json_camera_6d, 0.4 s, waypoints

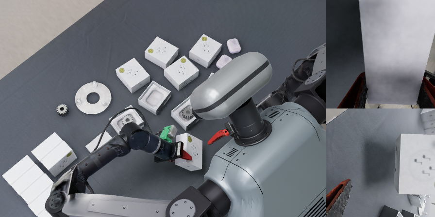R 189 129 1370, -72 60 36, -64 -35 -69, 91. L 64 169 1330, 65 38 66, 76 -25 -60, 46. Camera 1390, 0 -43 -90
{"right": {"position": [0.189, 0.129, 1.370], "rotation": [0.286, 0.718, -0.635, -0.637, -0.352, -0.686], "gripper": 0.091}, "left": {"position": [0.064, 0.169, 1.330], "rotation": [0.065, -0.893, 0.445, 0.760, -0.245, -0.602], "gripper": 0.046}}

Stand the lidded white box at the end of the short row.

{"right": {"position": [0.191, 0.128, 1.369], "rotation": [0.288, 0.715, -0.637, -0.638, -0.353, -0.684], "gripper": 0.092}, "left": {"position": [0.061, 0.168, 1.327], "rotation": [0.072, -0.894, 0.441, 0.755, -0.240, -0.610], "gripper": 0.000}}
